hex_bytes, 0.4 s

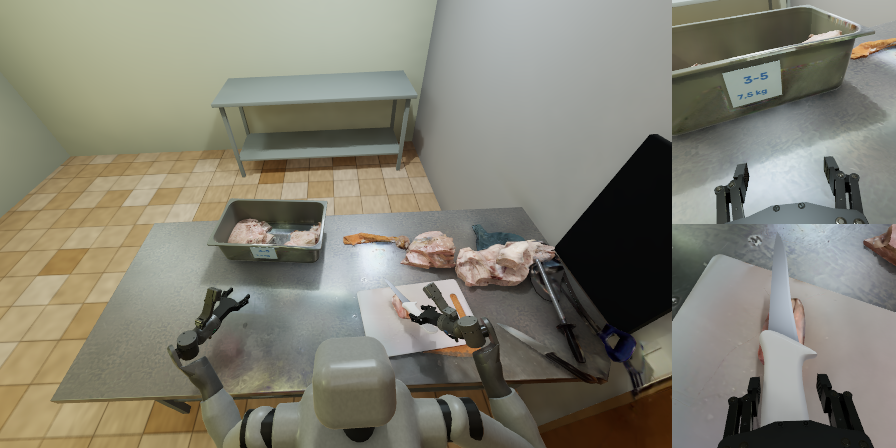R 280 1020 502, -39 70 61, 85 1 53, 54. L -417 977 569, 34 29 89, 93 1 -36, 72. Camera 1123, -2 72 69, 100 3 0

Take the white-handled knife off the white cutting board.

A773BFAC5A9180D59DD3C800800800800800800000
